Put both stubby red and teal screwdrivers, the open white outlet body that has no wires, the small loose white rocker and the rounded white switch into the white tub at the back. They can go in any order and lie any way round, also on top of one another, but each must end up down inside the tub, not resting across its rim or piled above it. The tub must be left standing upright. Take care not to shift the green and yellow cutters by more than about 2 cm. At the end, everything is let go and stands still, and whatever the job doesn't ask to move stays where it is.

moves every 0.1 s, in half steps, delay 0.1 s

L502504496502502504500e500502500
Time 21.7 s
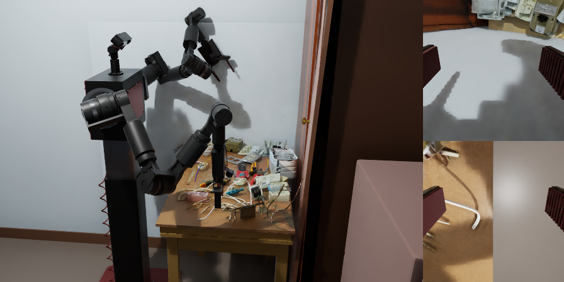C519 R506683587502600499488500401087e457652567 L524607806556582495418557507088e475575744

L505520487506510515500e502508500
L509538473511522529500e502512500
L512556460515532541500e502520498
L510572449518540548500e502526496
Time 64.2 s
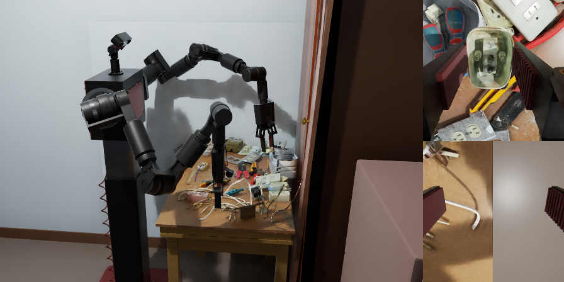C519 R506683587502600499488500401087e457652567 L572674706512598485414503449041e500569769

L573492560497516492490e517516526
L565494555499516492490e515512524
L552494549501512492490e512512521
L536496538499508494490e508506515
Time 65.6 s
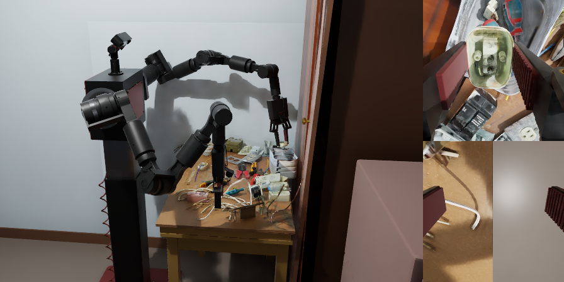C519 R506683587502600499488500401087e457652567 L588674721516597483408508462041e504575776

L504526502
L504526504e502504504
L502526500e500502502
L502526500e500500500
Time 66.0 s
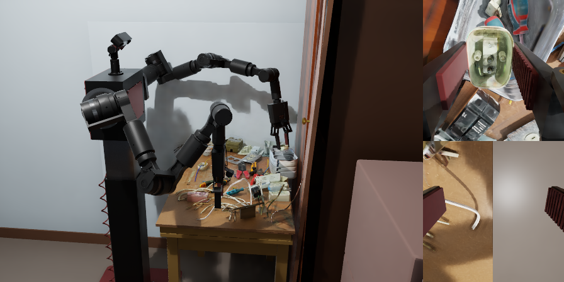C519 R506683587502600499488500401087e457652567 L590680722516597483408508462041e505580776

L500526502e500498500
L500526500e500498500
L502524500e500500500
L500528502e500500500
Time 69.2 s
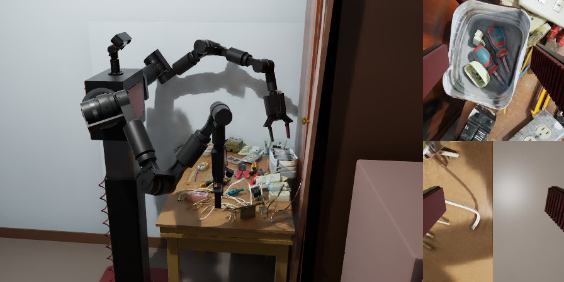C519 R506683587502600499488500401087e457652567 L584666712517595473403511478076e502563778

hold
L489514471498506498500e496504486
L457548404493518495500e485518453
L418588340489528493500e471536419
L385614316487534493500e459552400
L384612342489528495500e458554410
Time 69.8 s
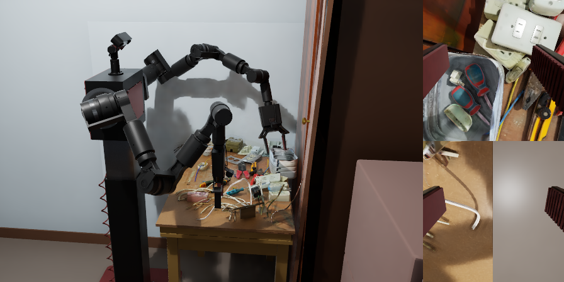C519 R506683587502600499488500401087e457652567 L573677688516592463401514492076e498567769

L417578403494516497500e469540441
L464534462498508498500e485518476
L493508493
hold
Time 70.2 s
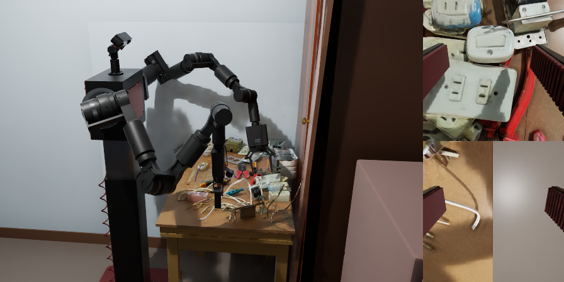C519 R506683587502600499488500401087e457652567 L558692670513590458401515502076e493574757

hold
hold
L502508496502494502500
L503514490502486504500
L502518486502490502500
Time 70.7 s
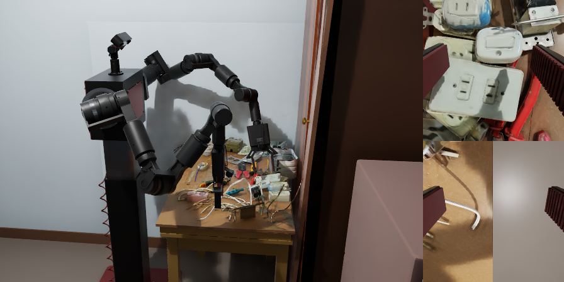C519 R506683587502600499488500401087e457652567 L560691670514590459401515498076e492575757

L501522488
L501522492
L501524492e511530505
L501522492e513534507
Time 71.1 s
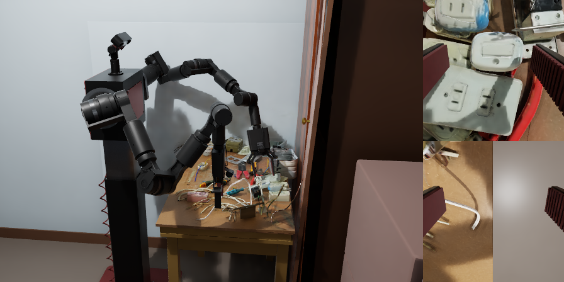C519 R506683587502600499488500401087e457652567 L560696667515591460401514496076e492582754

L501522492
L503518492
L501518494
L500510496500500502460
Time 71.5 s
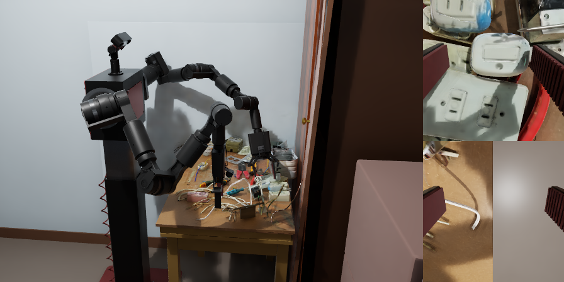C519 R506683587502600499488500401087e457652567 L561699666515591460401514496076e493588755

L498504500500500502460
L500502500500500500460e502494504
L500500500500500500460
L498500500500500500460
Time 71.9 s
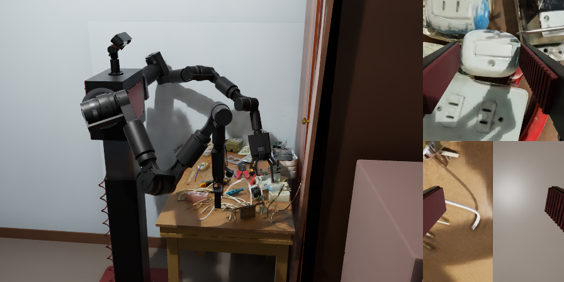C519 R506683587502600499488500401087e457652567 L561700665514591460401514496056e493590755

L500500500500500500460
L498474504
L499446508
L508422515500490500490
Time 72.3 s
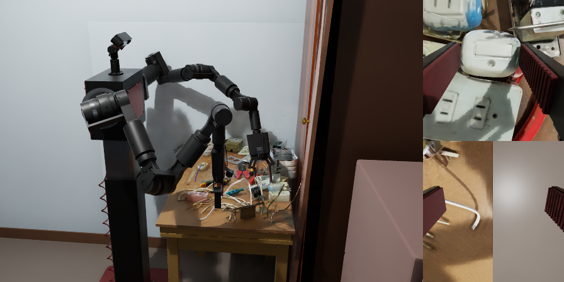C519 R506683587502600499488500401087e457652567 L559698666513591461401513497056e493587755

L517410522498482502490
L525412527500476502490
L531416529500472504490
L525436521500480502490e500466514
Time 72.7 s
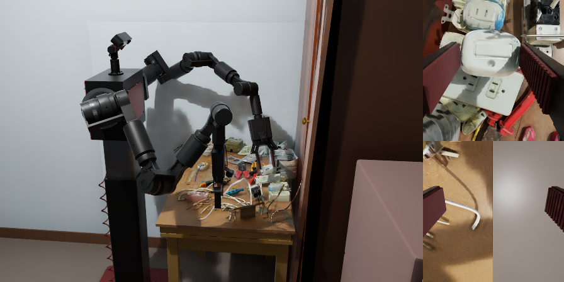C519 R506683587502600499488500401087e457652567 L563681671517591463402511481056e492572757

L518458514500486502490
L509478505500494500490
L502492500
hold
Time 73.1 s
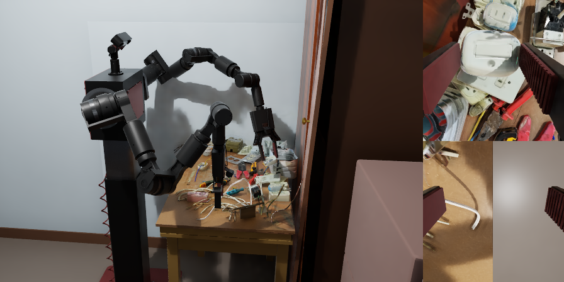C519 R506683587502600499488500401087e457652567 L566674674519592465404510473056e491568758

hold
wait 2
L514502519500490502490e502504502
L549502561503466508490e506512503
L580502606504442514490e511526505
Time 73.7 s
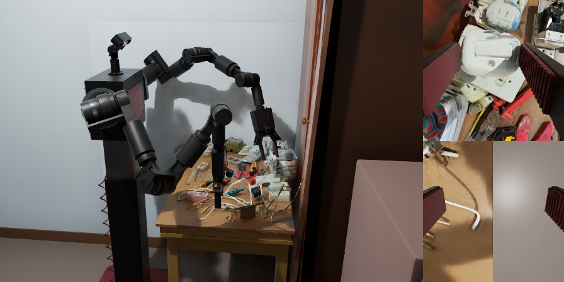C519 R506683587502600499488500401087e457652567 L568673677520592467406508465056e492568759

L591496629504428514490e511530505
L583490626503428510490e509528505
L562486602503442506490e506524503
L535490564502466504490e504518502
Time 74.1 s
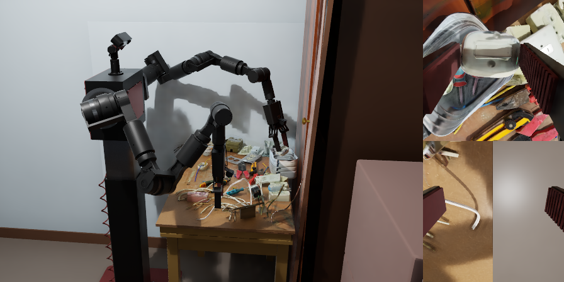C519 R506683587502600499488500401087e457652567 L586671701526595480435501424056e494573760

L513496527502488500490e502508500
L503500506
hold
hold
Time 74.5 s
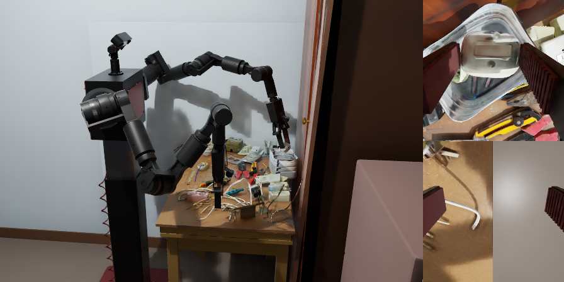C519 R506683587502600499488500401087e457652567 L589671708527595484444501417056e494575760

hold
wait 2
L500510500
L502520500
L502524500
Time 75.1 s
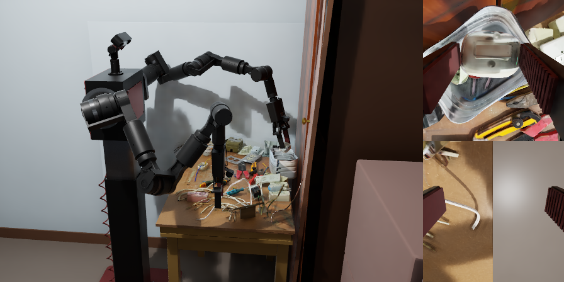C519 R506683587502600499488500401087e457652567 L589672707527595483444501417056e494576760

L502526500
L502524498
L500524498
L500524500
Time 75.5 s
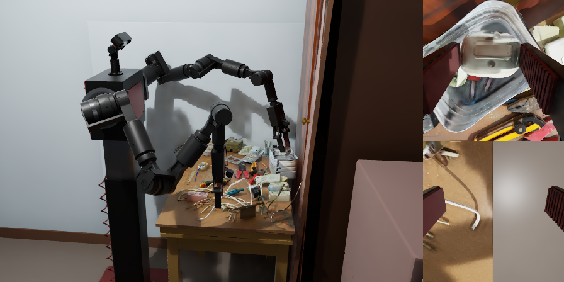C519 R506683587502600499488500401087e457652567 L590676707527595483444501417056e495578760

L500526500e511522509
L500526500e511522509
L500524500e511524509
L500524500e511526509
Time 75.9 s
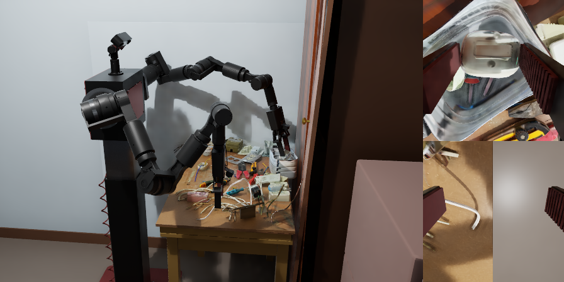C519 R506683587502600499488500401087e457652567 L590681707527595483444502417056e495581760

L500526500e511526509
L500526500e511524509
L500524500e509524507
L500524500e509526507
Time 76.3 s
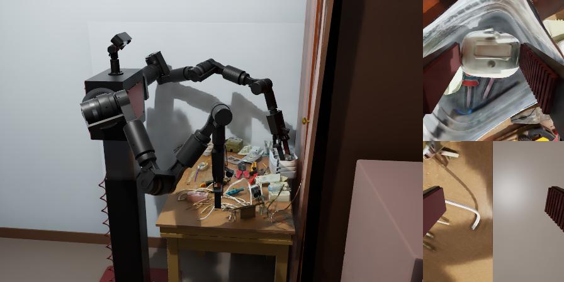C519 R506683587502600499488500401087e457652567 L590686707527595483444502417056e496584760

L500524500e509524507
L498526500e509524507
L498524500e509526507
L498522500e509526509
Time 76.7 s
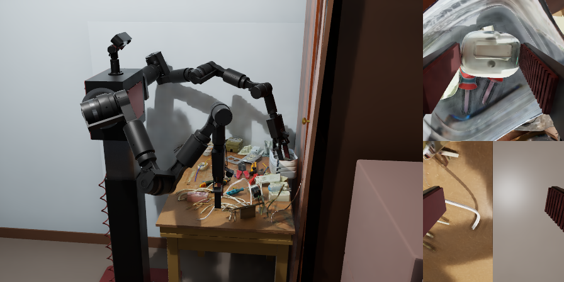C519 R506683587502600499488500401087e457652567 L590691707527595483444502417056e497587760

L500522500e509526511
L502512502500500502514e509520509
L500504500500500502512e507512507
L498502498500500500511
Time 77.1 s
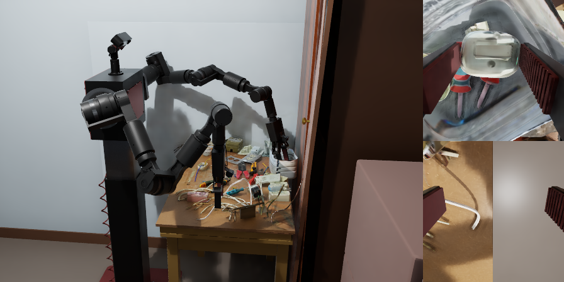C519 R506683587502600499488500401087e457652567 L589695706526595483443501418059e497591761

L500500500500500500505
hold
hold
hold
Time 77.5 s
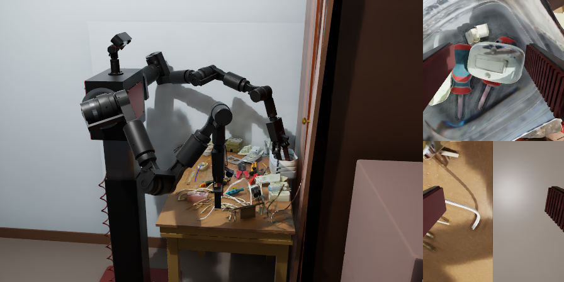C519 R506683587502600499488500401087e457652567 L590694706527595483443502418066e497591761

L500474500
L500446500
L496420498
L492406499
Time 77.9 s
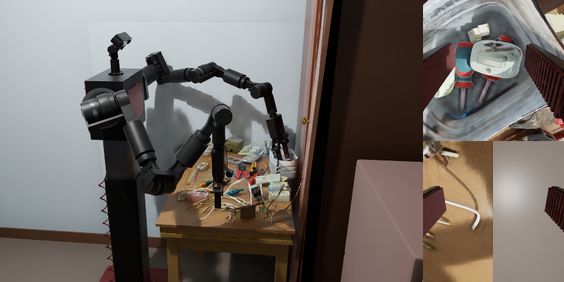C519 R506683587502600499488500401087e457652567 L589688706526595484443501418066e496585761

L474404499500500500510
L456410499500500498510
L450414500500500498514
L448416500500500500509
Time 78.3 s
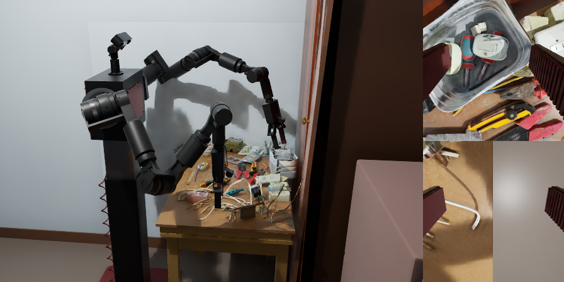C519 R506683587502600499488500401087e457652567 L582670707526595484444501417075e490565760

L462436498498500500509
L473456497500502498506
L488478499
L496494500e503490510
